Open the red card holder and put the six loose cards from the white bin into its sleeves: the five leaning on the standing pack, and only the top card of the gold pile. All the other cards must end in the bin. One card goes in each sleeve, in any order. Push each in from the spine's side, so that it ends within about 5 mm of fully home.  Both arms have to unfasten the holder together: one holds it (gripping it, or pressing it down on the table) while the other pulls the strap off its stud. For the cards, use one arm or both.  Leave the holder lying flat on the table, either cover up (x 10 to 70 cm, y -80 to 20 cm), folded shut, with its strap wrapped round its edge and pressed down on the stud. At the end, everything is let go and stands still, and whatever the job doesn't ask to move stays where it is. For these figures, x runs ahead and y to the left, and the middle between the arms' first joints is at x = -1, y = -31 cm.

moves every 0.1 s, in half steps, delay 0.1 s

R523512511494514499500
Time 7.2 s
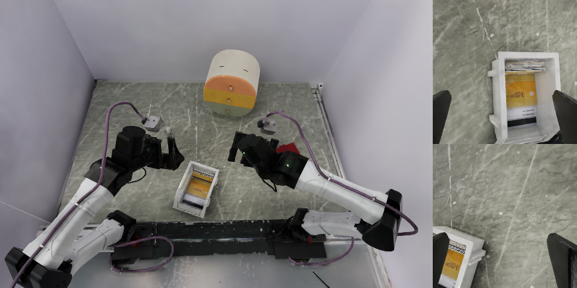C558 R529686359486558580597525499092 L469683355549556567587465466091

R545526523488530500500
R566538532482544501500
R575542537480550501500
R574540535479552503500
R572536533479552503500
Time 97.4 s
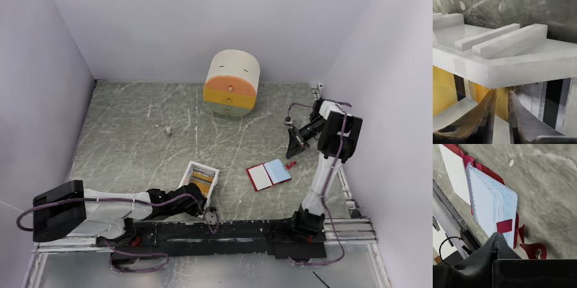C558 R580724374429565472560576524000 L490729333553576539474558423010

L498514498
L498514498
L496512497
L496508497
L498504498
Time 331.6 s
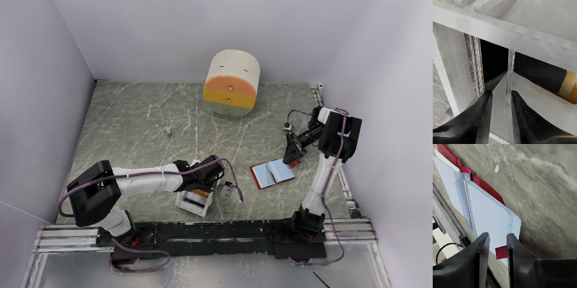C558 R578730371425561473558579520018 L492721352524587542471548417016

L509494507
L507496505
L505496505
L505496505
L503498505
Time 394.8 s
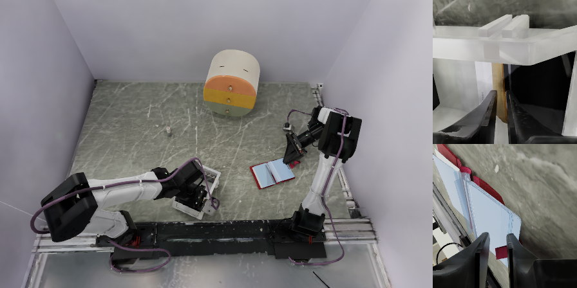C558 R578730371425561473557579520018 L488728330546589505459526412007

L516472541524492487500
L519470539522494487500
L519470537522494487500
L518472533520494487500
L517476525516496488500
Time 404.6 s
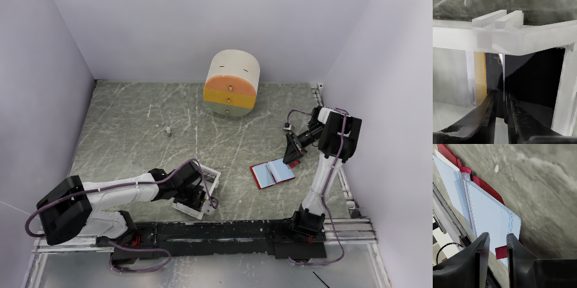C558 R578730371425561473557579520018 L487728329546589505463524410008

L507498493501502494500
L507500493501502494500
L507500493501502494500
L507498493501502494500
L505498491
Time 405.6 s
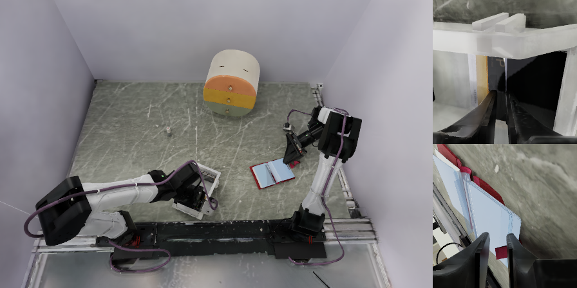C558 R578730371425561473557579520018 L488728329548587506463527411008

L501498494
L501500494
L501500496
L501500496
L501500496
L501500496
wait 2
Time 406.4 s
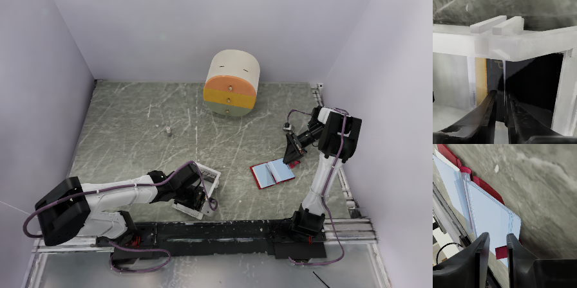C558 R578730371425561473557579520018 L488728329549587506463526411008

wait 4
L498504500
L498504500
L498506500
L500506502
L501506506
L503506508
L503508510
L506508513
L506508515
L508508517
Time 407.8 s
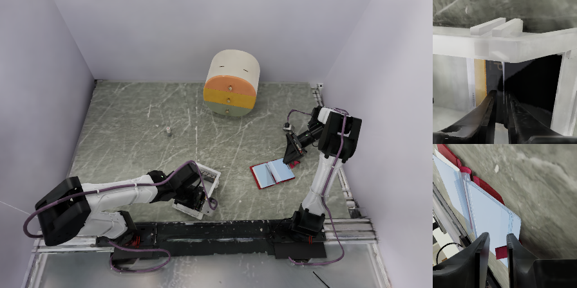C558 R578730371425561473557579520018 L489728329550587505464526410008

L507508519
L506506517
L502506516
L500506514
L500506514
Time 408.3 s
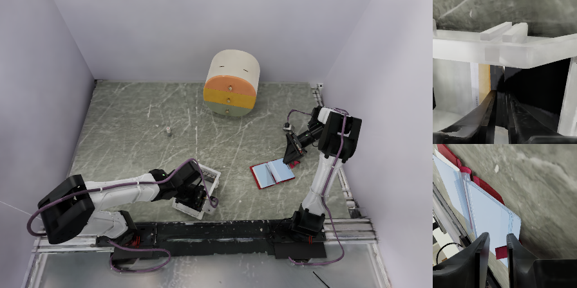C558 R578730371425561473557579520018 L489728329550586504464525410008

L500506514
L500506514
L500506512
L499504510
L497504508
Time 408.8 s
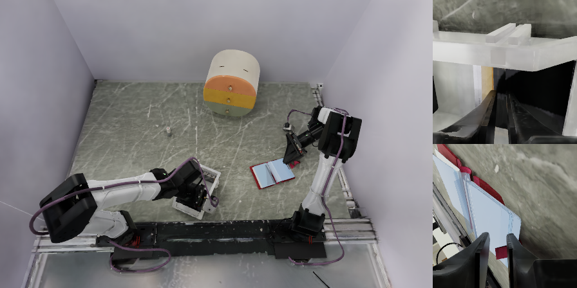C558 R578730371425561473557579520018 L490728330550586503463525411008

L497504508
L497504508
L495502505
L495502505
L495502505
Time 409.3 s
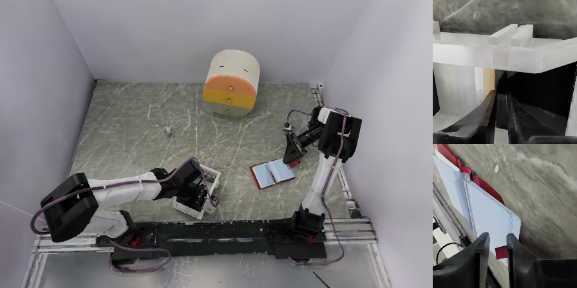C558 R578730371425561473557579520018 L490728331550587504462526411008

L495502503
L495502503
L493502503
L493502503
L496502501
L496502499
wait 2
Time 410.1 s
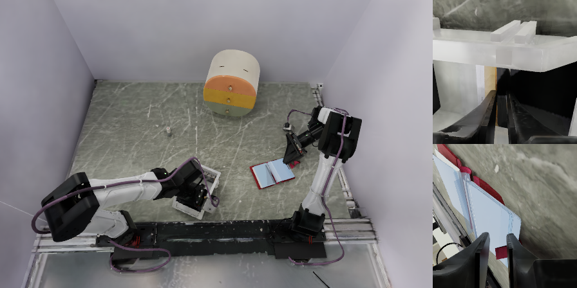C558 R578730371425561473557579520018 L490729331549587505463526411008

L498490498
L499480496
L494476487496500501500
L491470477492500503500
L497472479492502501500
L503468478492502497500
L511464481493500495500
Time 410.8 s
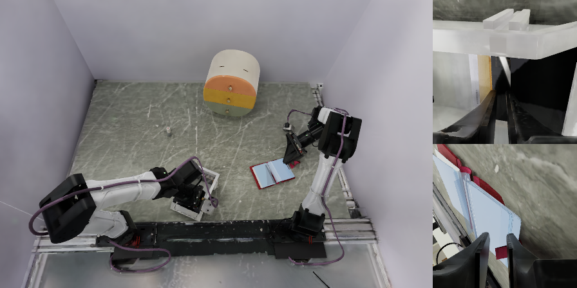C558 R578730371425561473557579520018 L485729329543590501461520410008

L515462480491500493500
L519462482493500491500
L522466485496502487500
L526470488498502486500
L530472490498502484500
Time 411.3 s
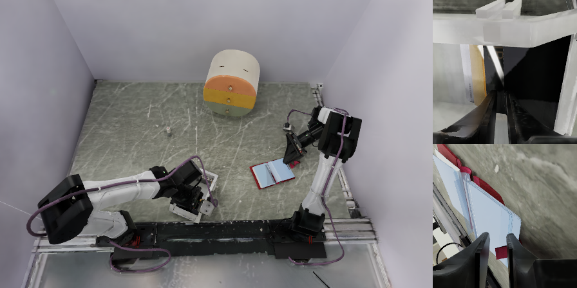C558 R578730371425561473557579520018 L483728326539592499462515409008

L531476492498502484500
L531478494498502484500
L531480494500502484500
L531482494500504484500
L531484494500504484500
L531484494500504484500
L531484494500504484500
L531484494500504484500
L531484494500504484500
L531484494500502484500
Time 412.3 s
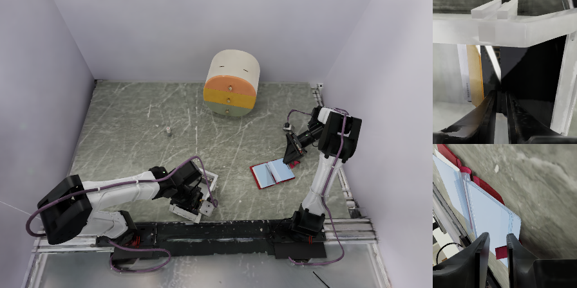C558 R578730371425561473557579520018 L483728326539592498462515409008

L529486496500502484500
L522486499500502486500
L516488502499500490500
L508492503
L502498502
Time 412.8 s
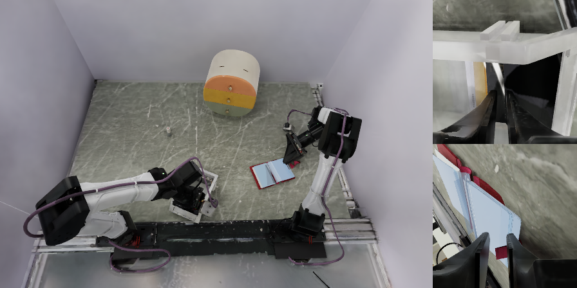C558 R578730371425561473557579520018 L487726325546589497462517409008

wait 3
L499502504
L501504506
L501506508
L503508510
L503510510
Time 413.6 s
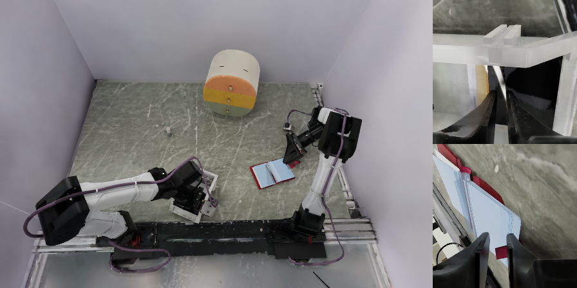C558 R578730371425561473557579520018 L487726325547588497462517409008

L501512510
L501514510
L500514512
L502512512
L502510514
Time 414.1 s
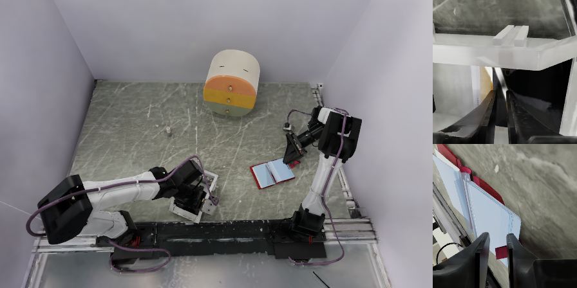C558 R578730371425561473557579520018 L488727326547588498463517409008

L504508515
L506506517
L509502520
L511500522
L513496520
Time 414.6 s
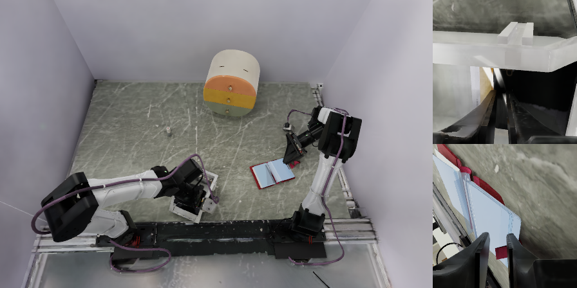C558 R578730371425561473557579520018 L487729327546589497464515408008

L512496518504504501500
L510496514504504501500
L508496513
L508496513
L508496513
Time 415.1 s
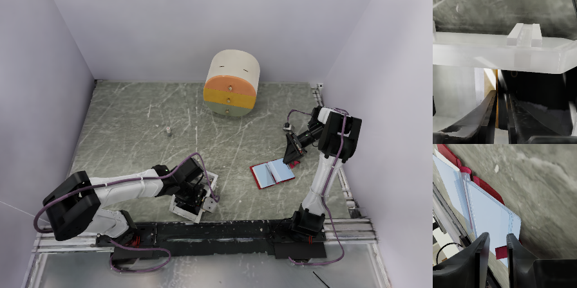C558 R578730371425561473557579520018 L488729328546589497463516408008

L506496511
L503498508
L499498504
hold
hold
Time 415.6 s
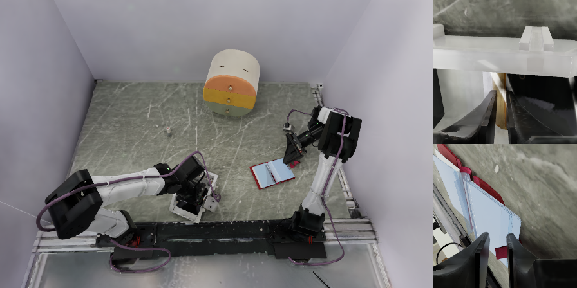C558 R578730371425561473557579520018 L489728329546589497462517409008

hold
L502490502
L503478505500496500500
L513480522514494500500
L517490539526494502500
L521502550534492501500
L528504559538494499500
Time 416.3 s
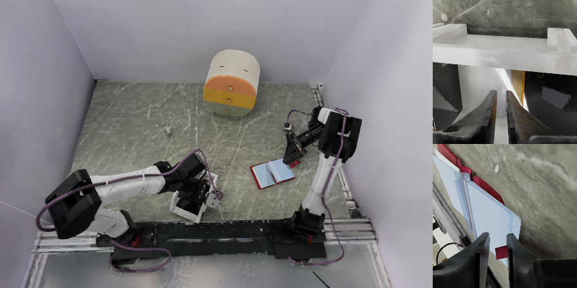C558 R578730371425561473557579520018 L491725334547588504463523410008

L525504548531494498500
L518502543522496499500
L515500536514498498500
L512498528508498499500
L517494525507500497500
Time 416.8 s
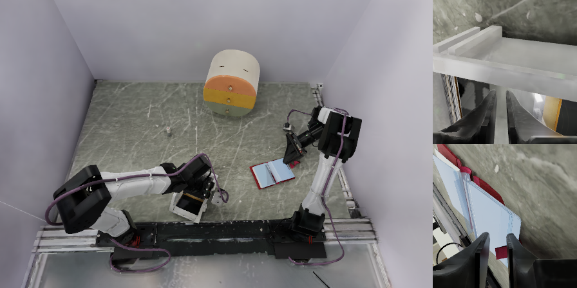C558 R578730371425561473557579520018 L495727341546588516464534413008

L516492527507498497500
L514494526507498497500
L513496524
L511496520
L511494522
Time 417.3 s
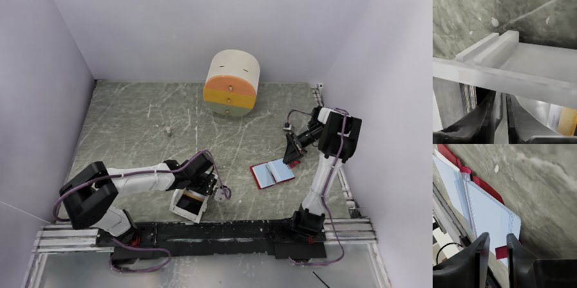C558 R578730371425561473557579520018 L496727344546587517465535413008

L513492524
L513492522
L512492516
L509494509
L507494509
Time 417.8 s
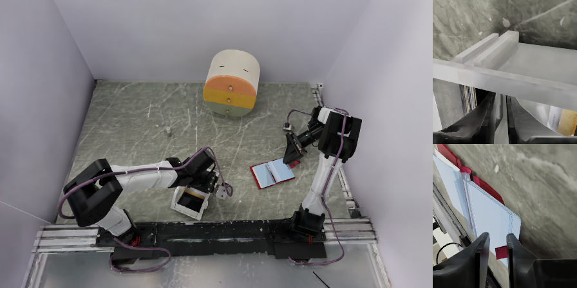C558 R578730371425561473557579520018 L497727346546587517465535413008

L507494507
L507494507
L507494507
L507494507
L507494507
L505496505
L503496505
hold
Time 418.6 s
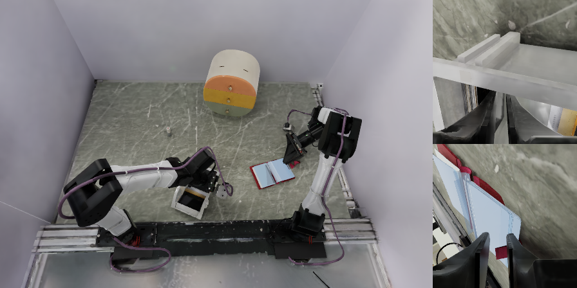C558 R578730371425561473557579520018 L499726347547586518465537414008

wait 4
L491498491
L486492482498500502500
L473482464486502500500
L461470446476504501500
L452470428468506499500
L451476418464506501500
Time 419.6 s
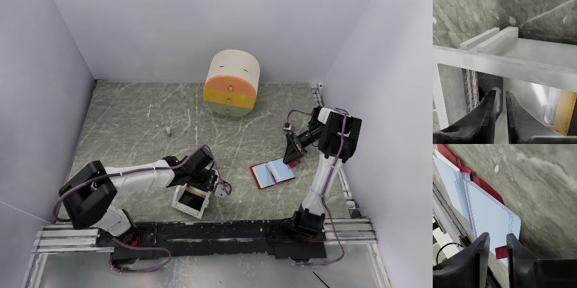C558 R578730371425561473557579520018 L496722345549586516466535413008

L460492426469506504500
L464506424473506506500
L466512426477504509500
L466514426479502507500
L467516433479500507500
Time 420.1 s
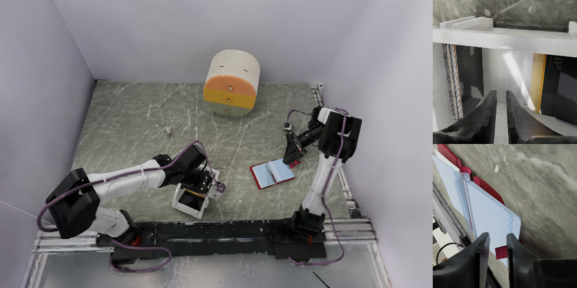C558 R578730371425561473557579520018 L493719340550586509465529411008

L467522433478500509500
L467526437478500509500
L467526437478500509500
L465524436480500509500
L467522437480500509500
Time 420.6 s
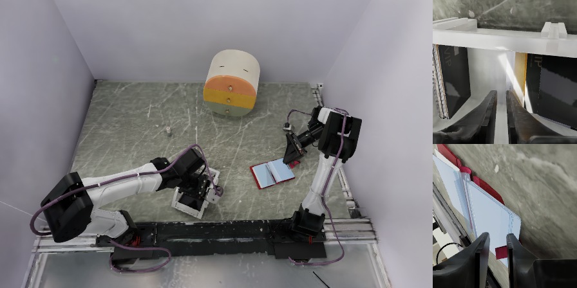C558 R578730371425561473557579520018 L492719336549587506465527410008

L467522437480500509500
L468524443480500509500
L469524449482500510500
L470524455482500510500
L472522456484500510500
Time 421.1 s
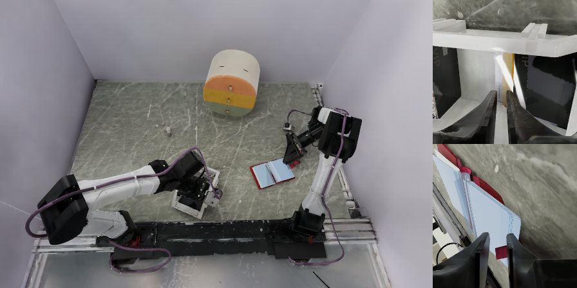C558 R578730371425561473557579520018 L491719333549587505464525410008

L472522458485500508500
L472522458485500508500
L475518464487500508500
L485510476489500505500
L496504487494500501500
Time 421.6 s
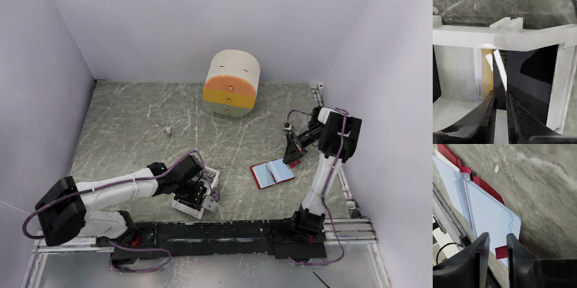C558 R578730371425561473557579520018 L488721328546589500464518409008

L499502496
hold
hold
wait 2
L501508504504500499500
L501514506
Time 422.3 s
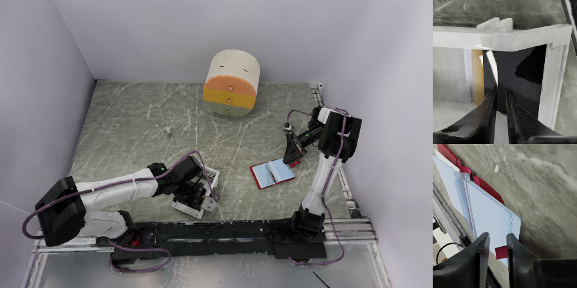C558 R578730371425561473557579520018 L487722326546589498464516408008

L503514507506500499500
L508510513508500497500
L514510516511500495500
L512512518511500495500
L510512518511500495500
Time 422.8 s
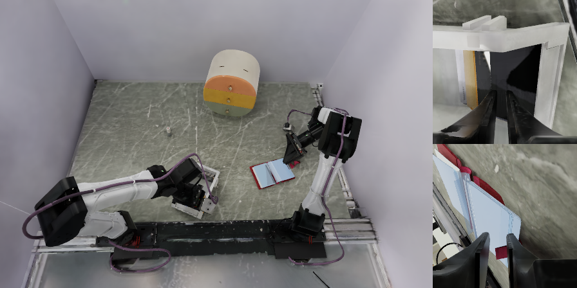C558 R578730371425561473557579520018 L486725326546589498464516408008

L510510518508500497500
L510510518508500497500
L510508518508500499500
L508510515508500499500
L506508515506500501500
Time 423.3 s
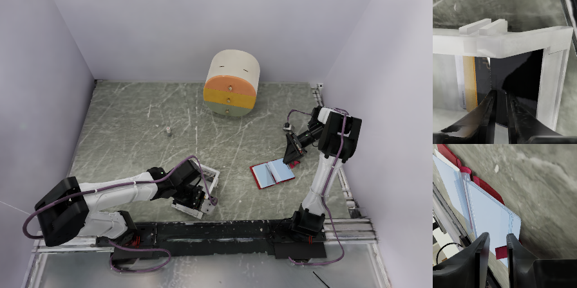C558 R578730371425561473557579520018 L487726326547588499464518409008

L504508515506500501500
L504506515506500501500
L504506513506500501500
L504506513506500503500
L503504510
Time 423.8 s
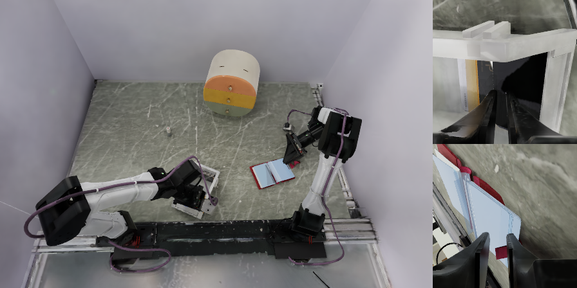C558 R578730371425561473557579520018 L487727327548588500464519409008

L501502508
L499498504
hold
hold
hold
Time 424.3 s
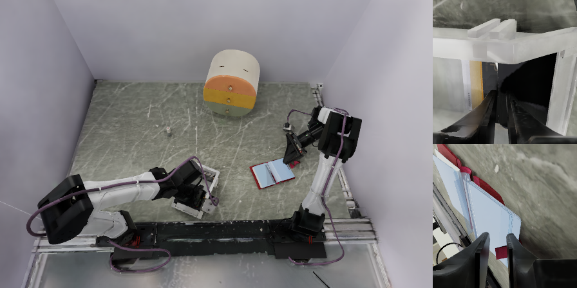C558 R578730371425561473557579520018 L487727328547588501464520409008

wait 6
L502498500
L504500503
L503500507
L505500509
L506502511
L508502511
L508502511
L508502513
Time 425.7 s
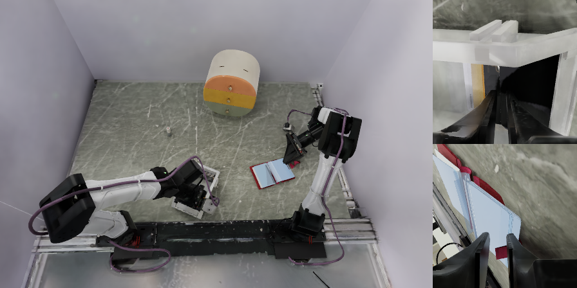C558 R578730371425561473557579520018 L488728328546589501463520409008

L506502515
L508502515
L508502515
L510502516
L508500513
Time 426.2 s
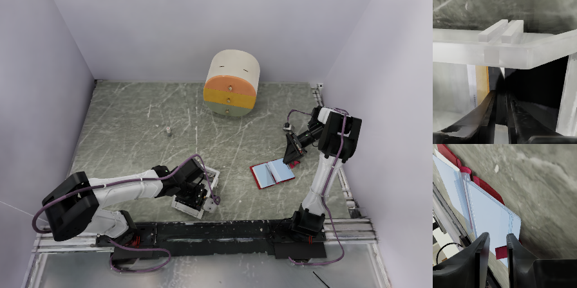C558 R578730371425561473557579520018 L488728330545589501463520410008

L508500511
L507500507
L507500507
L507500507
L507498507
L507498505
L508498503
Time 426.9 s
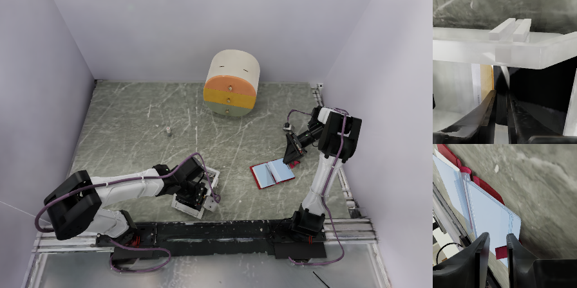C558 R578730371425561473557579520018 L488729331545589501463520409008

L506498501
L506498501
L504496503
L504496503
L502496502
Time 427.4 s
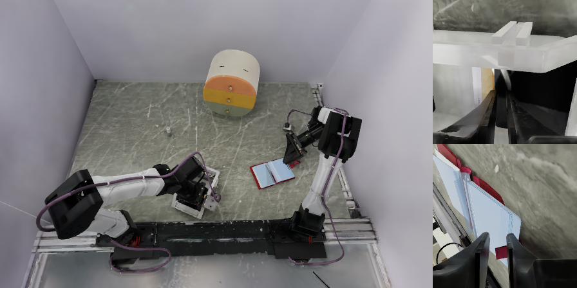C558 R578730371425561473557579520018 L489728331547589501463520409008

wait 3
L500492502
L501486504
L501480504
L498480502
L491486495
L487492490
L482496481
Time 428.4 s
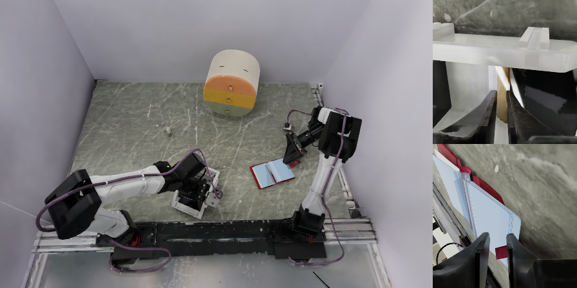C558 R578730371425561473557579520018 L491725333548588502464522409008

L480496473
L479496467
L475502460
L471514460495498507500
L469528465493498509500
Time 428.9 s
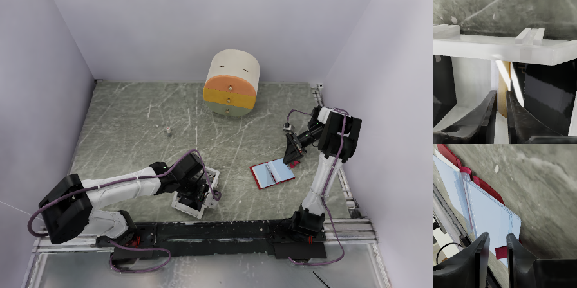C558 R578730371425561473557579520018 L491722332551586503463525410008

L469536475492496511500
L473536480495496509500
L478532483495496509500
L482530485497496508500
L484530488497496506500
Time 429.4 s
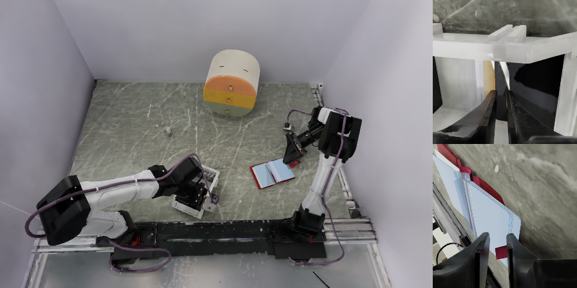C558 R578730371425561473557579520018 L490724329549587502463523410008

L484532488497496508500
L482530487497496508500
L484526488497496508500
L484526488497496508500
L482526487497496508500
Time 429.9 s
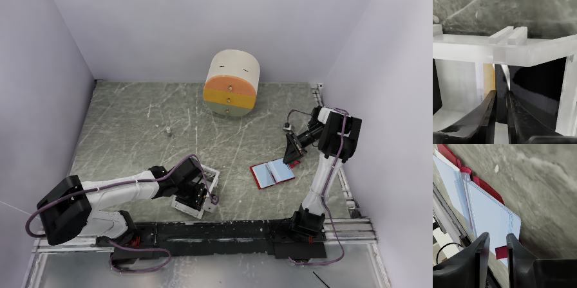C558 R578730371425561473557579520018 L490725329550586502463524410008

L482526487497496510500
L481522489497496508500
L489512494497498506500
L494506499
L494504499
